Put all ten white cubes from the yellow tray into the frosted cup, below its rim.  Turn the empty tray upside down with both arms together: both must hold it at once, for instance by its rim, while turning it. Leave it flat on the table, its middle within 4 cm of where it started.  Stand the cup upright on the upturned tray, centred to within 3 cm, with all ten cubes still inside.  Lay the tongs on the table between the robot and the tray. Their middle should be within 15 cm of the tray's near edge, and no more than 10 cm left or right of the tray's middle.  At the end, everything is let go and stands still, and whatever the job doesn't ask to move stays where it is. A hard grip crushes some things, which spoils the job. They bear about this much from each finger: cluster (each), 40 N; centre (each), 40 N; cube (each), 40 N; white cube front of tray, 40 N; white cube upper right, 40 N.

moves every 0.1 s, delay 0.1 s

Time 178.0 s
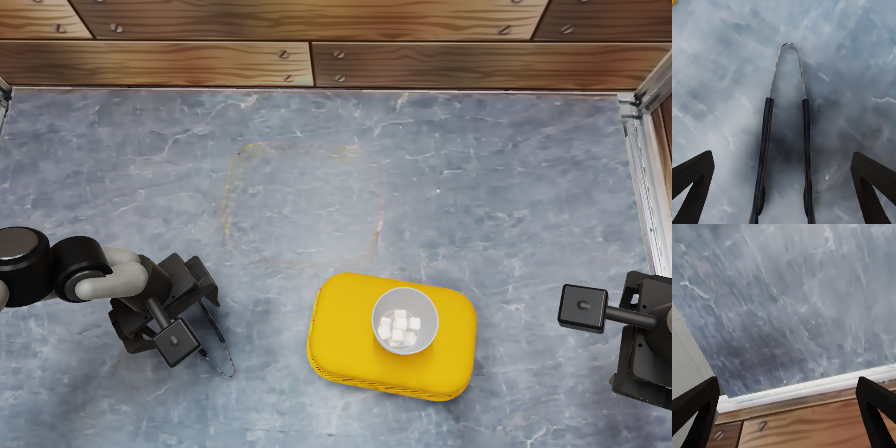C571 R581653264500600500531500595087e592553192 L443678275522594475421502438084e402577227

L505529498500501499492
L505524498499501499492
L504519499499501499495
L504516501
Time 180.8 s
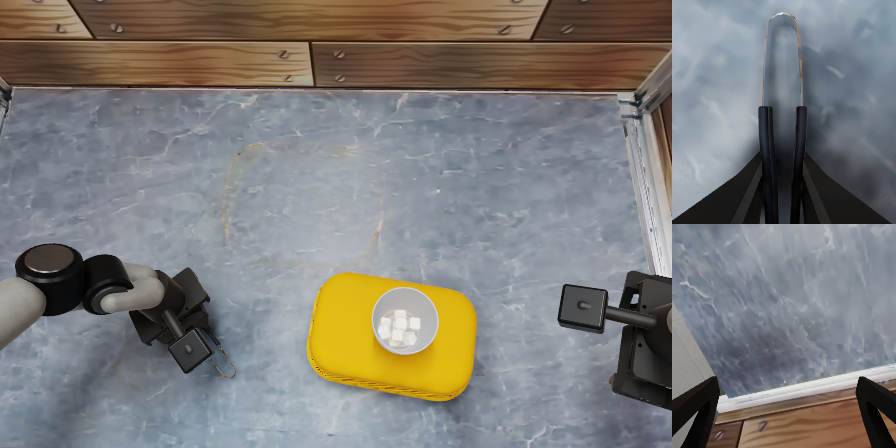C571 R581653264500600500531500595087e592553192 L444691275523594475421503439022e404586230

L501500500500500500495
L500490500500500500506
L501480500
L498483501
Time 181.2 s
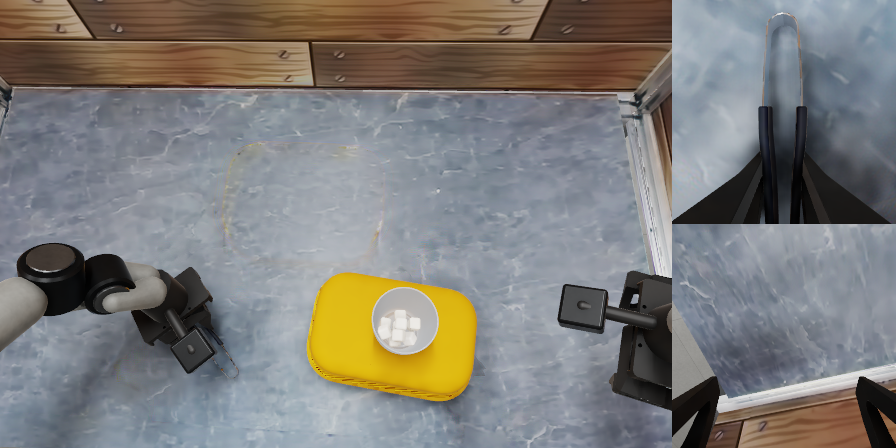C571 R581653264500600500531500595087e592553192 L447689274524594475421504439022e404585230

L492494502
L495500498
L496501497
L496501497
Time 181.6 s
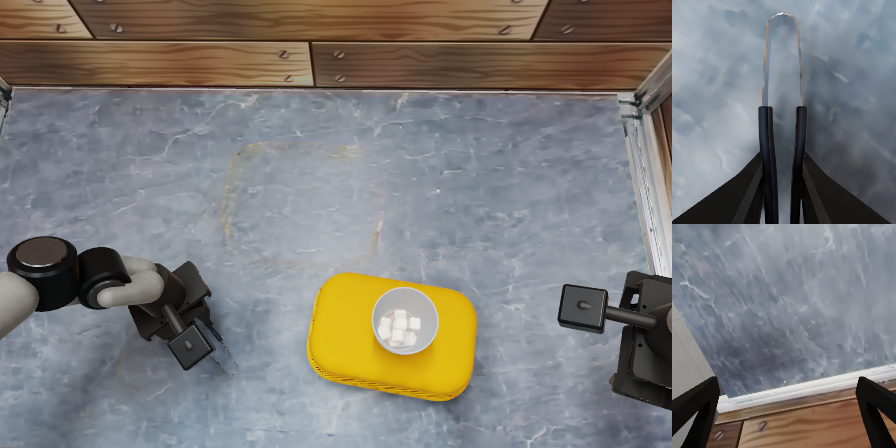C571 R581653264500600500531500595087e592553192 L447686276524594476420505440022e403582229

L495502497
L497501498
L498500499
hold
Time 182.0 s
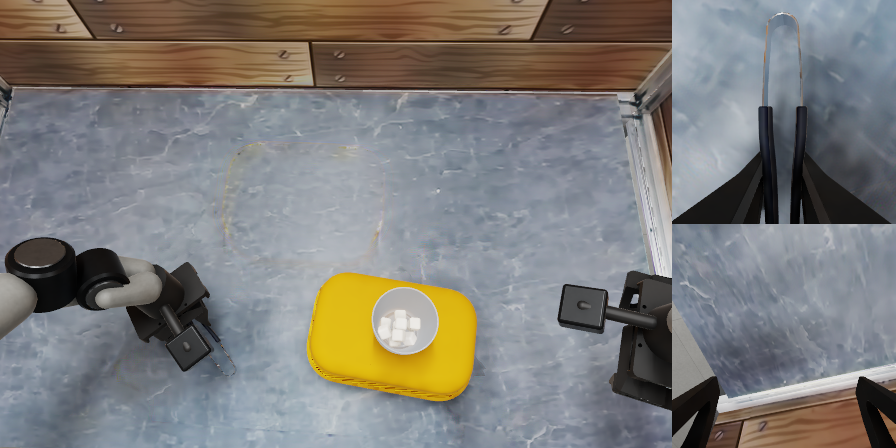C571 R581653264500600500531500595087e592553192 L446686275524594475420504440022e403582229

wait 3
L501490499
L502480499
L515482494501495500500
L527490491501490500500
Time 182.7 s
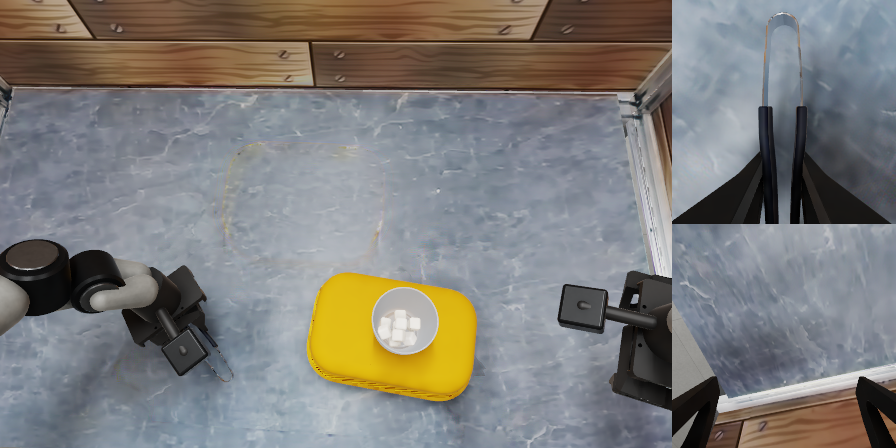C571 R581653264500600500531500595087e592553192 L446683273524594475422503438022e402580228

L533496484500490499500
L533498484501490499500
L533497487502489499500
L532498487502489499500
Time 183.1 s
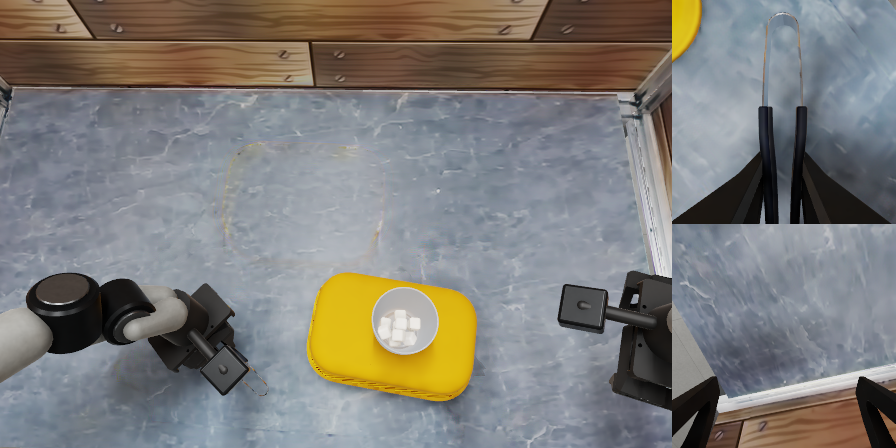C571 R581653264500600500531500595087e592553192 L460681265527594478433502426022e401577225

L532499486501490500500
L533499485501490500500
L535498487502490499500
L537498485502490498500
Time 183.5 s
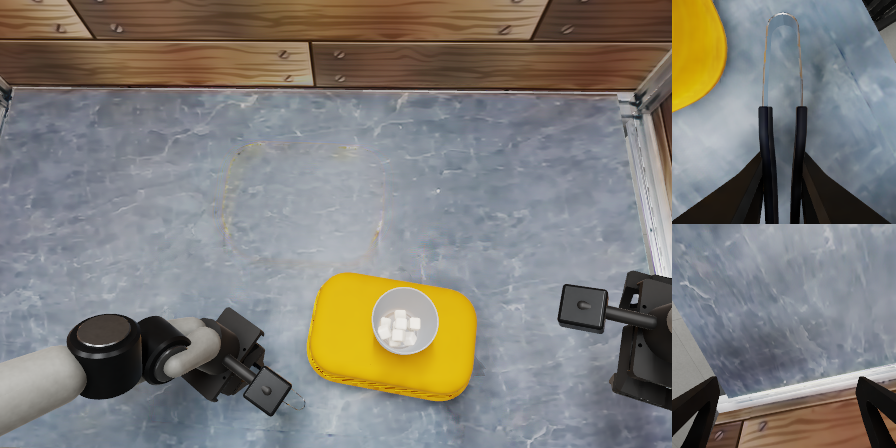C571 R581653264500600500531500595087e592553192 L471682258529594484446502416022e401577225

L537499484501490498500
L537501482500490499500
L538501482500490499500
L539501482501490498500
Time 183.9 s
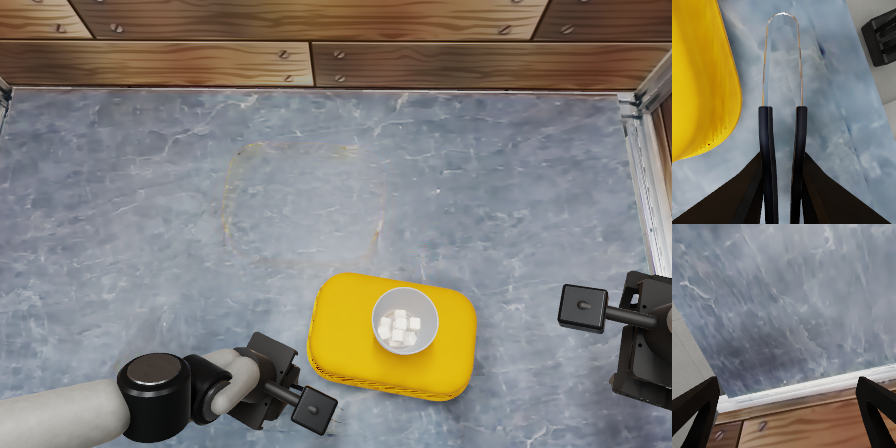C571 R581653264500600500531500595087e592553192 L483682251531594489461502408022e403583227

L538501481501491498500
L537503481500491498500
L538504481500490498500
L538505481500490498500
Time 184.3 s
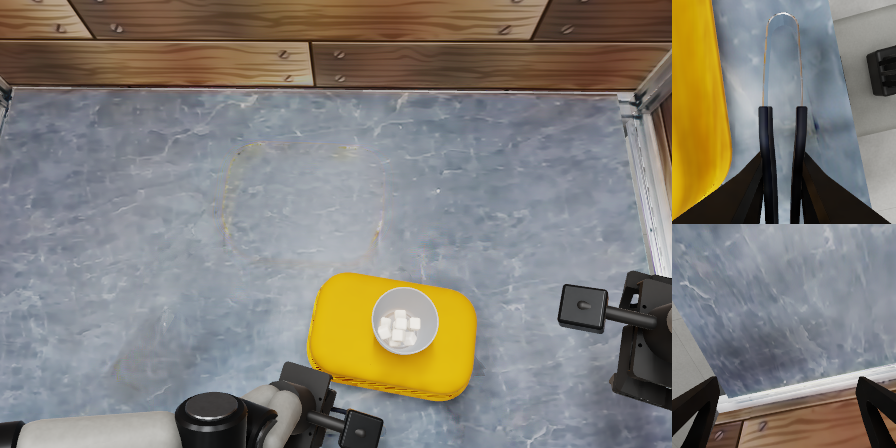C571 R581653264500600500531500595087e592553192 L495685243532594493475502403022e408593230

L529509489501493498500
L520516495501495498500
L508514502502496499500
L504506504
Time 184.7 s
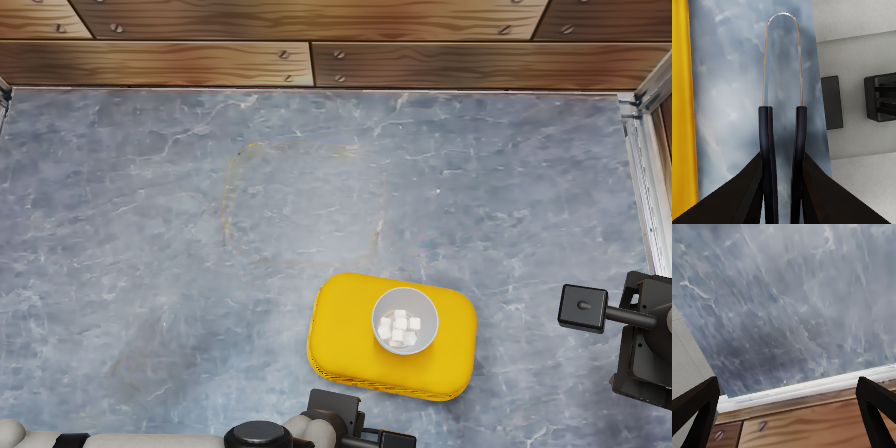C571 R581653264500600500531500595087e592553192 L502689238534594495482501402022e412603231

L504501505
L504501506
L504500506502500499539
L504499506502500499539
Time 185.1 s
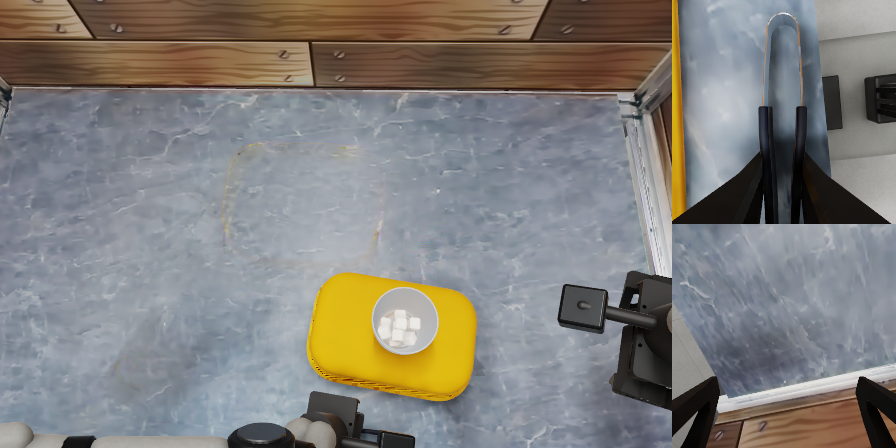C571 R581653264500600500531500595087e592553192 L502691238534594496483501401028e413605230

L505498506502500499527
L504498506502500499507
L504498505
L503498506
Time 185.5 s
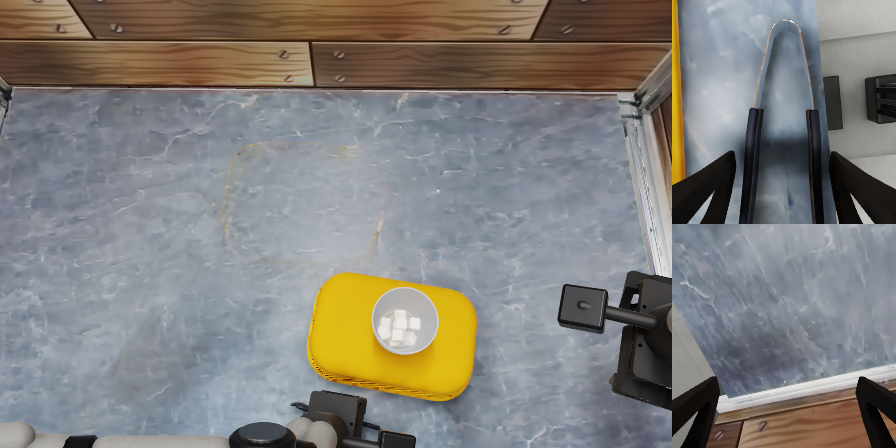C571 R581653264500600500531500595087e592553192 L502691238534594496483502401059e413605230

L503498504
L502487503
L501477501
L491466498
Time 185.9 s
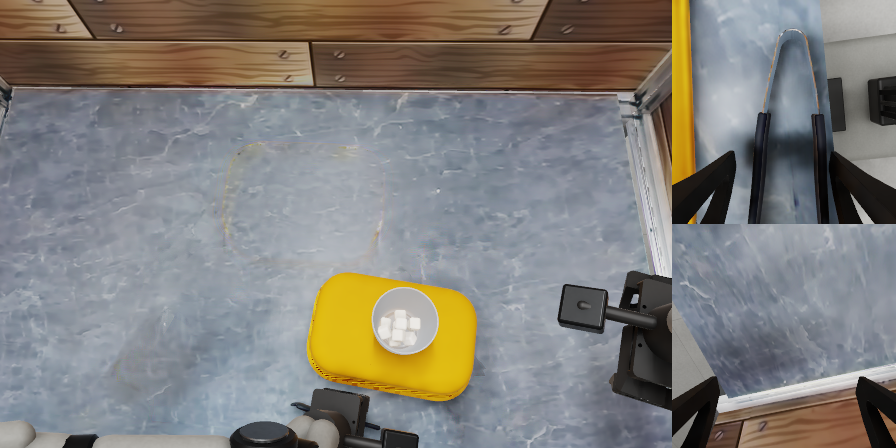C571 R581653264500600500531500595087e592553192 L504686238536593497482503402059e411602230

L477464495
L464468490
L459472485
L456474484
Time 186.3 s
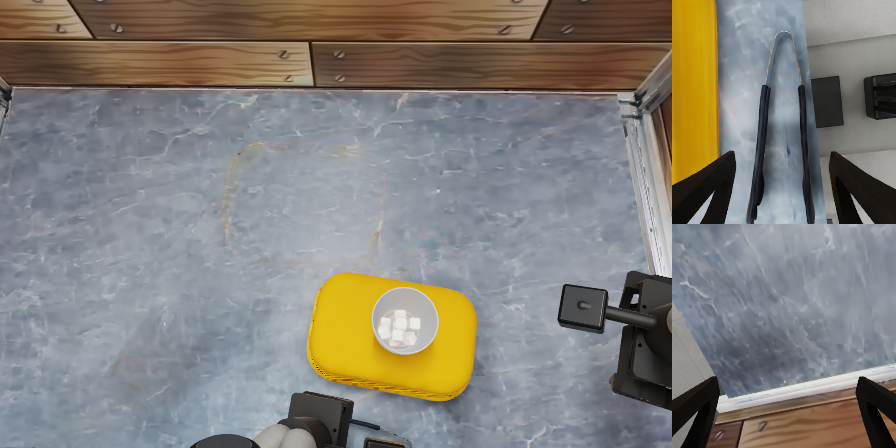C571 R581653264500600500531500595087e592553192 L496674237536593498483505402059e405591227

L457473486e479436468
L461476488e486439468
L466477493
L482486498
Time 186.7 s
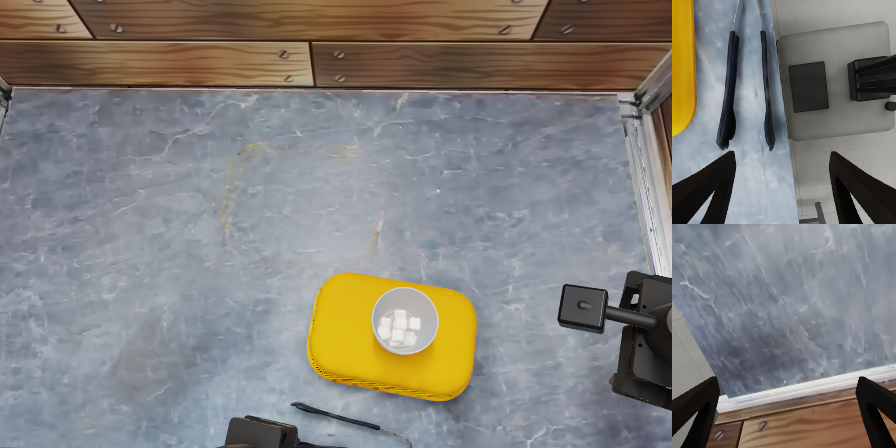C571 R581653264500600500531500595087e592553192 L481665231535594497482503402059e396571216

L491496498
L499500497
L500500496
L500500496
L499501497
L500500497
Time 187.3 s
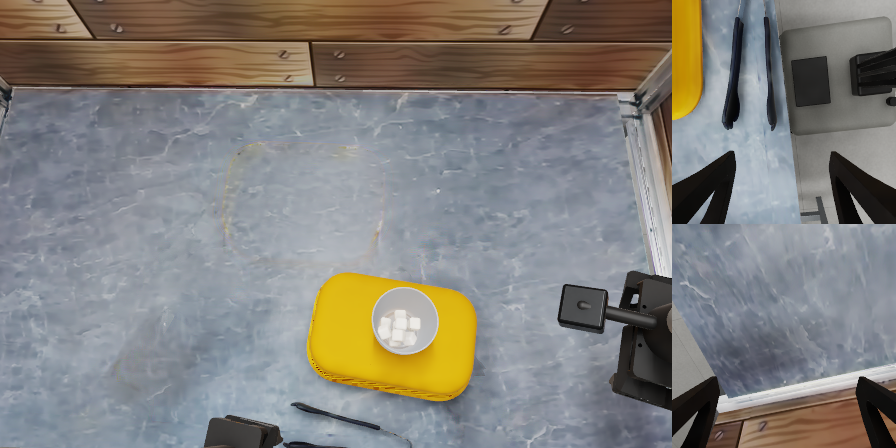C571 R581653264500600500531500595087e592553192 L478662231535594498483504402059e395565211

hold
hold
hold
hold
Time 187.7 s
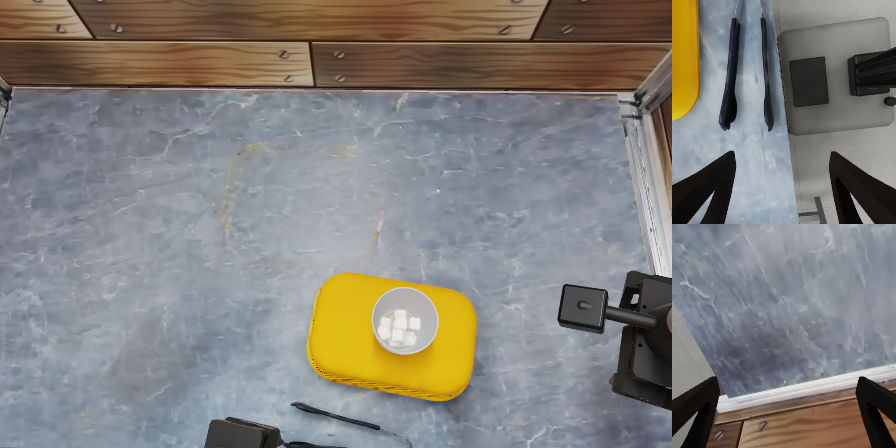C571 R581653264500600500531500595087e592553192 L478662231535594497483504402059e395565211

hold
hold
hold
hold
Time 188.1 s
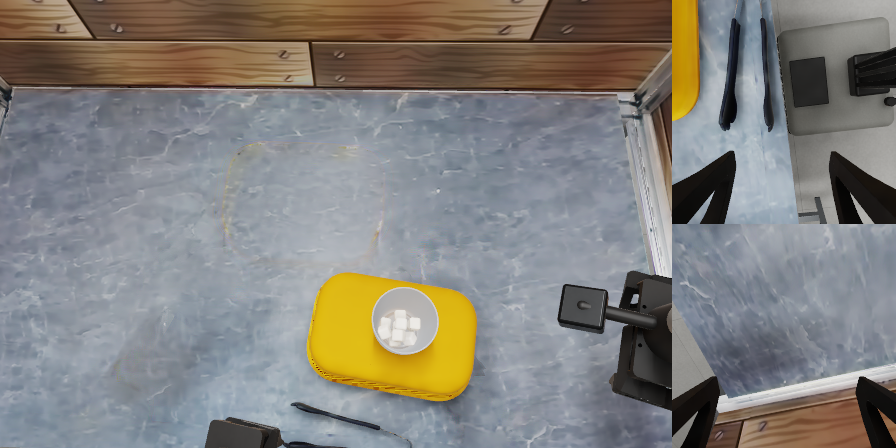C571 R581653264500600500531500595087e592553192 L478662231535594497483504402059e395565211

hold
hold
hold
hold
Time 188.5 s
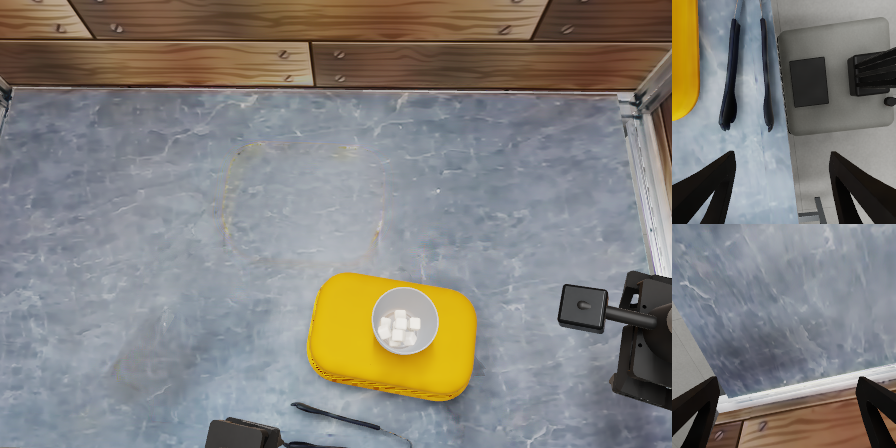C571 R581653264500600500531500595087e592553192 L478662231535594497483504402059e395565211

hold
hold
hold
hold
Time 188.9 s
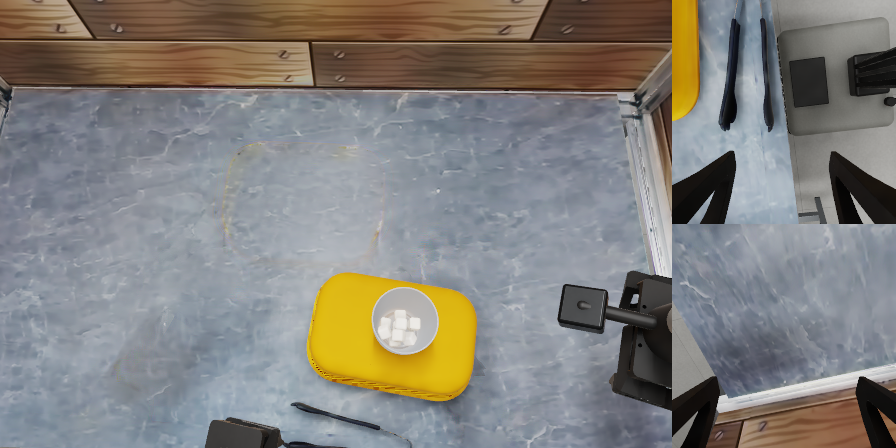C571 R581653264500600500531500595087e592553192 L478662231535594497483504402059e395565211

done
